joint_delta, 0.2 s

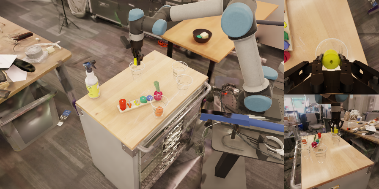R joints -190 -61 81 -110 -90 -51, 687 10 147, 0 -1 -100, 65 -76 0, 34. Camera 356 1050 964, 20 -68 -71, -96 -28 0

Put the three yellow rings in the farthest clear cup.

R499512516472499499490
